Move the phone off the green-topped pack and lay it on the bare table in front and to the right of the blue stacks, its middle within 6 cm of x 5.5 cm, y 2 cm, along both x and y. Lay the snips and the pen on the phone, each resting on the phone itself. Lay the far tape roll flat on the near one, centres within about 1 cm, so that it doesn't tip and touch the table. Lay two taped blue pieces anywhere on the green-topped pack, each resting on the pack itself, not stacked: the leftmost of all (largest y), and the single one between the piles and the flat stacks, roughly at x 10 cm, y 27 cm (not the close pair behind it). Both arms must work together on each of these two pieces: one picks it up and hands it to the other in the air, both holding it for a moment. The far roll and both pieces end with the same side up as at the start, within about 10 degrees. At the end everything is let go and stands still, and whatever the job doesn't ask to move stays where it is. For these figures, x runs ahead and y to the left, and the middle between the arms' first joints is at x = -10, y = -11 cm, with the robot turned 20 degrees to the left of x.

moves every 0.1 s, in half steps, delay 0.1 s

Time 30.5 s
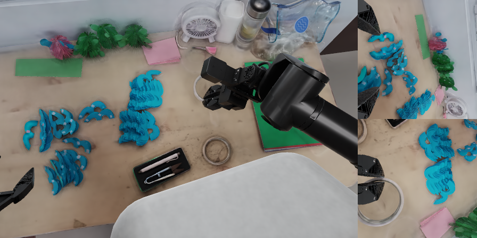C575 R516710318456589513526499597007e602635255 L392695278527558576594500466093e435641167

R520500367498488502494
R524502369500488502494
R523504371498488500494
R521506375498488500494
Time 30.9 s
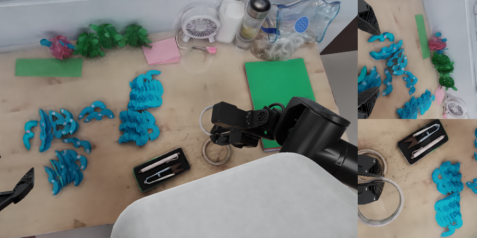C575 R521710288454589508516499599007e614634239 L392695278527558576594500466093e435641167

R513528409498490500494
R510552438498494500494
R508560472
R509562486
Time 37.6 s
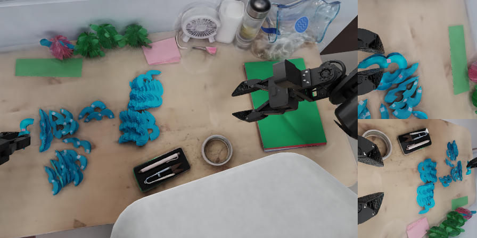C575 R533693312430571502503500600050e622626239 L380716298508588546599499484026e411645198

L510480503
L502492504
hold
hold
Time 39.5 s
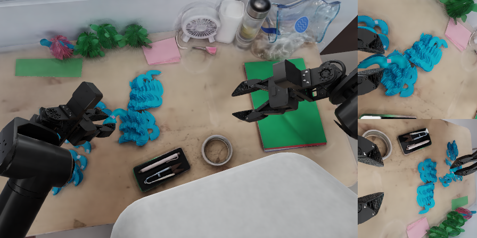C575 R533693312430571502503500600050e622626239 L451707305537588529563499422026e407644211

L635484516500542500500
L635486516502542500500
L637486516502542500500
L637486514500540500500
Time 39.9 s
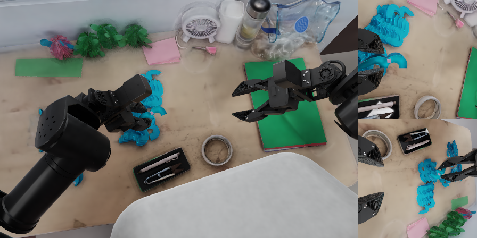C575 R533693312430571502503500600050e622626239 L479704308544588517537499407026e412644229

L635484516500540500500
L631486516502540500500
L625486517502538500500
L597490512500528500500
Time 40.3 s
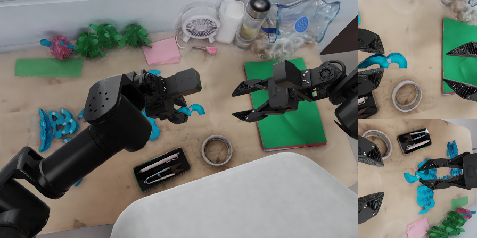C575 R533693312430571502503500600050e622626239 L506702310547588503509499400026e423643246

L570492510502520500500
L534496506500510500500
L512496503
hold
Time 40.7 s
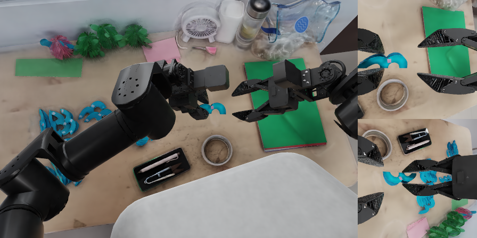C575 R533693312430571502503500600050e622626239 L518701312547588498497499400026e431641254

hold
hold
R482514499
R462528498500502500500
R458536498
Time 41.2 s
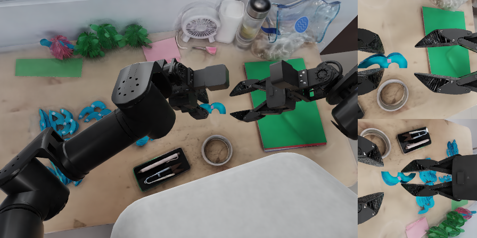C575 R531694312430571503504499600050e621628239 L518700312547588498497499400026e431641254

R462536500
R474528501
R482520499
R494512502500502500460
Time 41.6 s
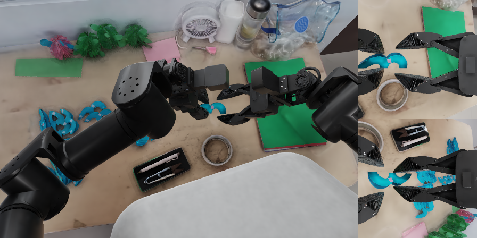C575 R523701312430571503504500600050e616632241 L518700312547588498497499400026e431641254

R500506502498502500460
R502504500498500500460
R502502500500500500475
R504502500500500498474
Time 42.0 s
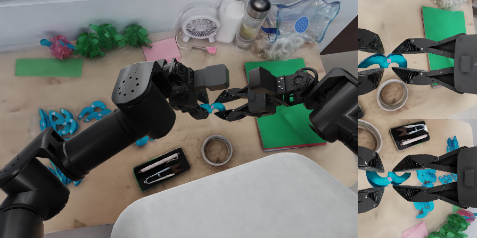C575 R523701312429571503504500600027e615633241 L518700312547588498497499400026e431641254

R504502500500500498474
R502500498 L500500500502500500492
L500500500502500500492
L500500502500500500494
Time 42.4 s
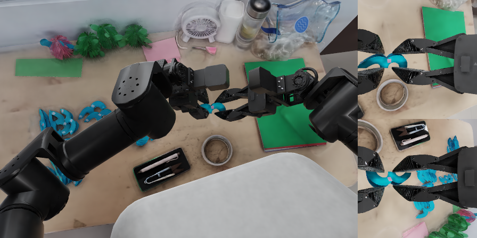C575 R523701312430571503504500600027e615633241 L518700312547588498497499400024e431641254

hold
hold
hold
L498502500500500500506
L498500500500500500522
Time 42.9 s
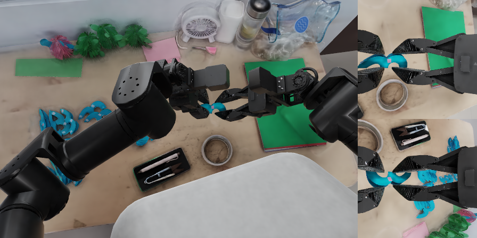C575 R523701312430571503504500600027e615633241 L518700312547588498497499400023e431641254

L498500500500500500522
L500502500500500500516
L500502498500500500506
L500500500
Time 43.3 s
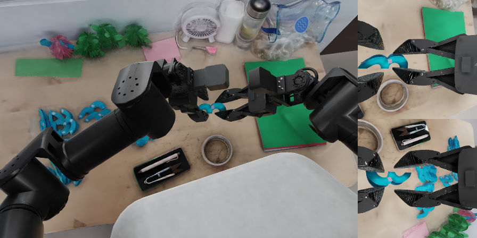C575 R523701312430571503504500600027e615633241 L518700312547588498497499400043e430641254

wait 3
L478482501
L456462499
R528504508500506500490 L416470497502504502500
R555510515500512500490 L390484490502510506500
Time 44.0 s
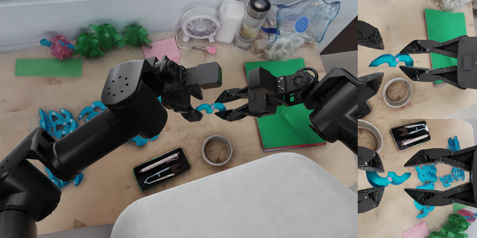C575 R523701312430571503505500600027e616632240 L511696311547588497496499400043e425640253

R593520527500522500490 L373504483502510508500
R612524532500526500490 L373512479502512508500
R626528533498528498490 L369518476499512510500
R626526533498530498490 L369516478502512508500
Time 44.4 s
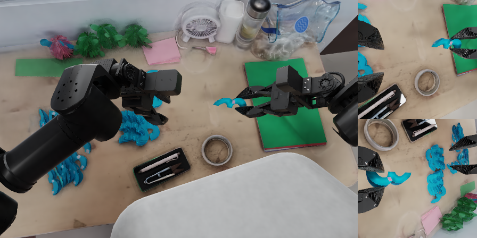C575 R541704317431571514519500598027e621629235 L487697308542591495487500401043e408634245

R626526533500530500490e514492467 L371516479502512508500
R628528531500528500490e508498470 L369518478501510510500
R621532529498528500490 L369518478501510510500
R611532528498528498490 L367518478501512510500
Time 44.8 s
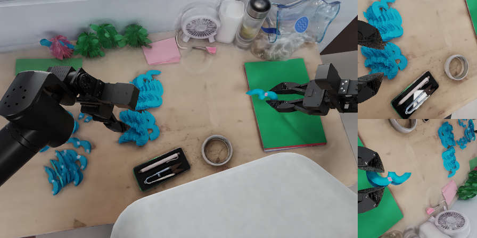C575 R569710325435571528540500592027e624627230 L458700303535593492476501403043e393624234

R577544520500520498490 L367518478502512508496
R545558511500508500490 L367518478500510508500
R518562503 L365518478499510510500
R508556504 L367516480501510510500
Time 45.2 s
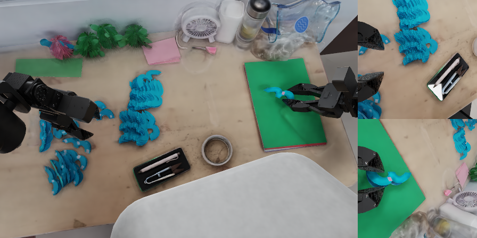C575 R580720327438571533547500588027e621630230 L432703298529595490466500406040e385616227

R502536504 L383534477502510508500
R502520502 L397550476500508508500
R502506504 L445556481498504506500
L487554489
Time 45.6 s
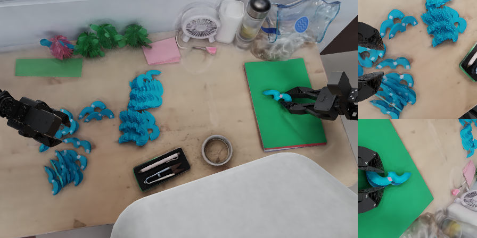C575 R580725327438571533548500588027e618633232 L414710295524597489460499408040e382612225

L510534493
L504512494
hold
hold
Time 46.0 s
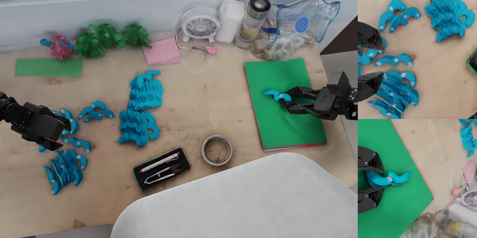C575 R580725327438571533548500588027e617634232 L413716294523597488460499408040e384615225

R500500500500500500519
R500500500500500500519
R500500500500500500516
R500500500500500500506
hold
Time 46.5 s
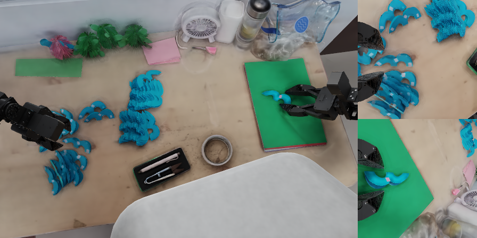C575 R580725327438571533548500588044e618633232 L413716294523597488460499408040e384615225

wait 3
R500472500
R500442500
R476414495502492502500 L508520496
R447404483502486504500 L514540495
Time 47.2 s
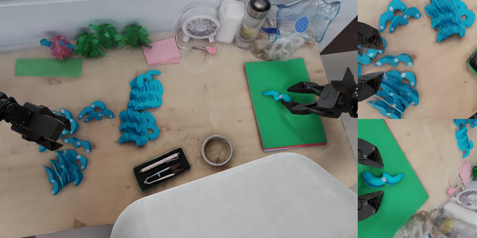C575 R580718327438571533547501588044e621630231 L414716294523597489460499408040e384615225

R412422469504476506500 L517552489
R392446462504468508500 L513554491
R382460455502466508500e486516505 L508542492
R382456463504466508500e481522511 L506528494
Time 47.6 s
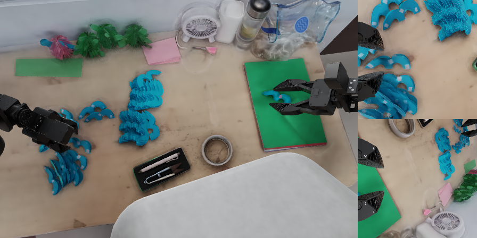C575 R559703319429568519527501596044e624626230 L416726293523597489460499408040e387620226

R386452467503468510506 L502516496
R394456468504470508506 L500510496
R417468475504476506505 L500508498
R439476482502482504500 L500508498
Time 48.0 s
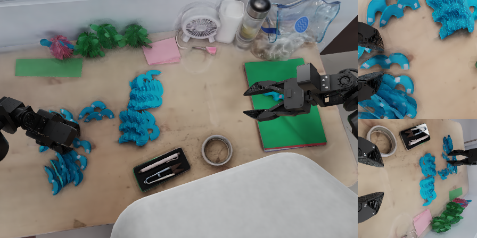C575 R538695313422563505506500600049e621630233 L416729293523597489460499408040e388622227

R470488492500492502500 L500504498
R488494497 L500504498
L500504498
L500504498
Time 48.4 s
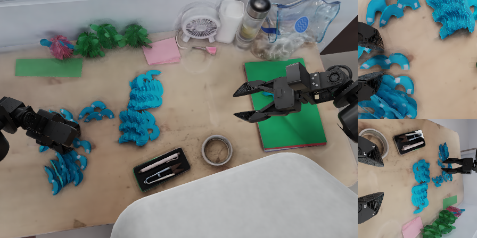C575 R534693312422562502503500600049e619631234 L416729293524597489460499408040e388622227

L500504496
L500504496
L500504496
L500504496
L500502496
L500500496
L500500496500502500486
L500500496500502500486
L500502498500500500489
L500502498500500500495
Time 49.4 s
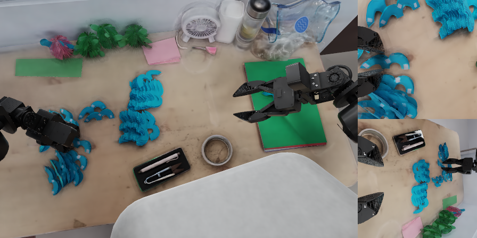C575 R534693312422562502503500600049e619631234 L416728293524597489460499408029e388622227

L500502496
L500502496
L500502496
L500482496
L500464496
L504442502
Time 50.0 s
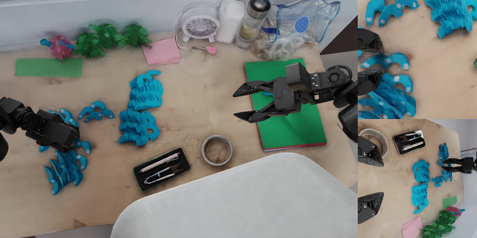C575 R534693312422562502503500600049e619631234 L417725292524596489460499408027e387620226

L508432504
L514444505
L516460505
L510480501
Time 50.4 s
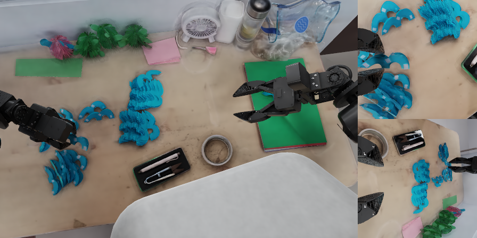C575 R534693312422562502503500600049e619631234 L419715293524597489460499408027e384616224

L504492500
hold
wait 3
L526494505500496500500
L553492511500494500500
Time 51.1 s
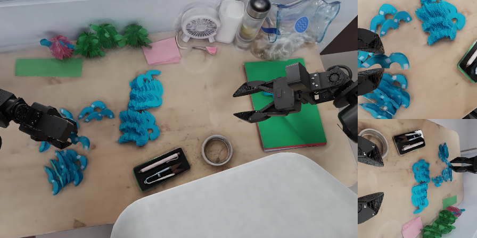C575 R534693312422562502503500600049e619631234 L420714294523597489462499408027e385617224

L595488517500492498500
L617484521500490498500
L631480524502490496500
L633480524502490498500
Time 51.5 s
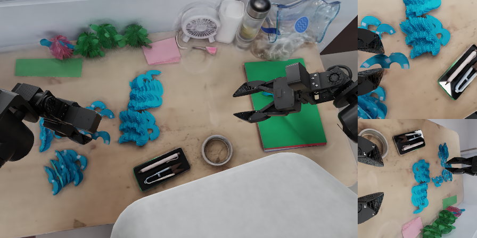C575 R534693312422562502503500600049e619631234 L437712297524597490468498405027e389623226

L633480524500490498500
L637480526502490496500
L633480526502488496500
L633480522500490498500
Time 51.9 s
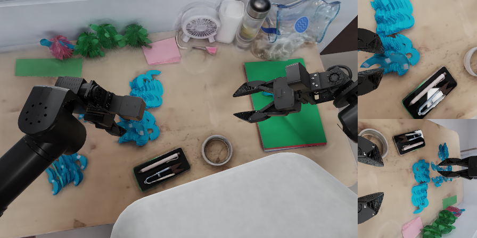C575 R534693312422562502503500600049e619631234 L466708302525597494479499402027e404636235

L633480524500490498500
L633482524500490498500
L631484522500488498500
L631482522500488498500e594502565
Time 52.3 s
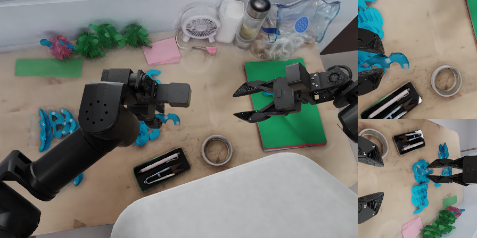C575 R534693312422562502503500600049e619631234 L491704307526597496489499401027e423642246

L623482521500490500500e590490565
L615482525502492502500
L589488517502494500500
L564492510502496500500
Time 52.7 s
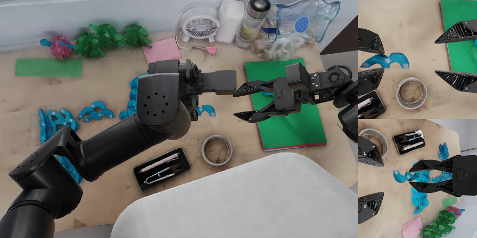C575 R534693312422562502503500600049e619631234 L512701311526596497495499400027e438642256

L527496510e519484523
L512496505e501486518
L496498508
hold
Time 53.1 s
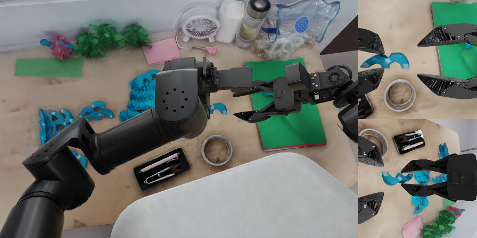C575 R534693312422562502503500600049e619631234 L518701312526597498497499400027e444640259

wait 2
R482512499
R466526498500502500500
R458532498
R462530500
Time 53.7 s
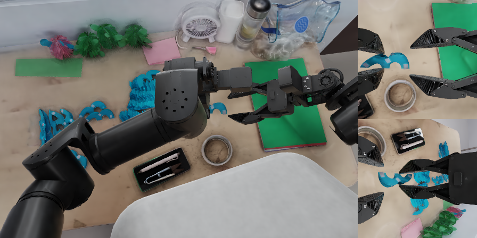C575 R530697311422562503504500600049e617633235 L517701312526597499497499400027e444640259

R470522502 Le491486514
R480516503 Le491486516
R492508504500502500460 L498496502
R498502504500502500460
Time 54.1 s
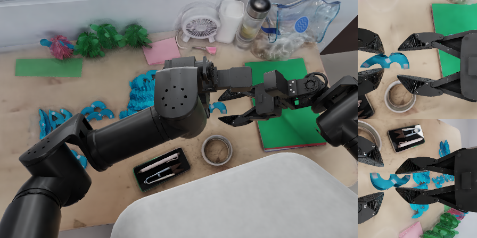C575 R524701312422562503504500600041e614636236 L517700312526597499497500400027e443639261

R500500502500500500460 L502502496
R498498500502500500473
R498498500502500500473
R498498500500500500473
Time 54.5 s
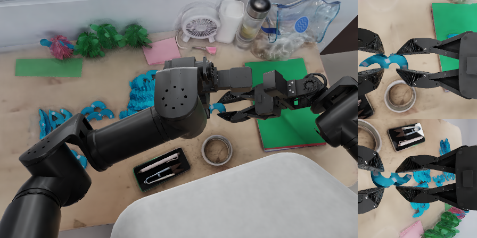C575 R524701312422562504505500600028e613636236 L517701312526597499497499400027e443639261

R498496502 L500500500500500500492
R498496502 L500500500500500500492
R498496502 L500500502500500500494
R500496500
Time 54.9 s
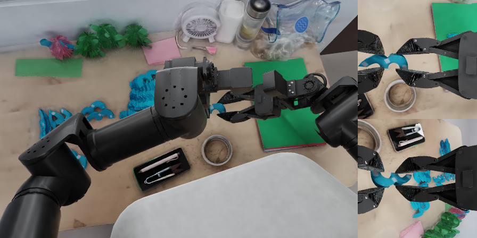C575 R524701312422563503505500600028e613636236 L518701312526597499497499400023e443638261

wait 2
L500500500500500500506
L500500500500500500521
L498500500500500500521
L498500500500500500517
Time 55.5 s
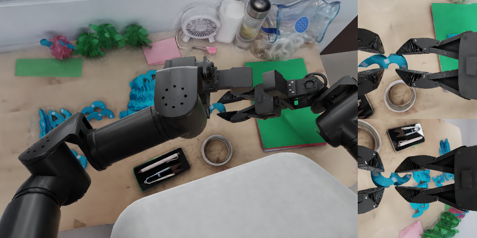C575 R524701312422562504505500600028e614636236 L518701312526597499497500400032e443638261

R504506500 L500500500500500500507
R502506500
R502504500
hold
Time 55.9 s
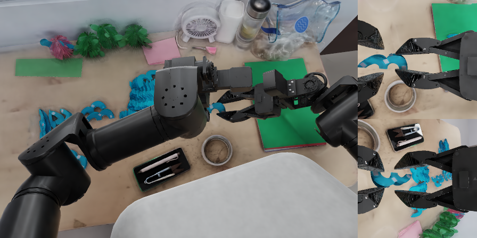C575 R524700312422562504505500600028e614636236 L517701312526597499497500400044e442638261

hold
L482480499
L466458500
R528506496500506500490 L428456500502490492500
R557512491500512500490 L402464494503484484500
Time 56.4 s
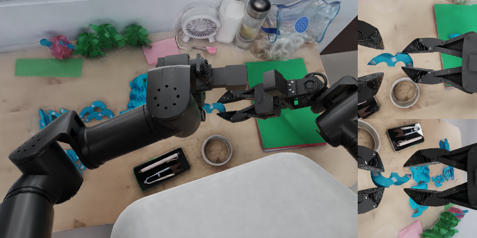C575 R526701312422562505506500600028e616635233 L511694312528596500499500400044e434638258

R595518485500520500490 L381480485501478480500
R613520482500524500490 L379484483503476476500
R626528477498528498490 L375488481503476476500
R628528477498528500490e532466432 L375488483503474478500
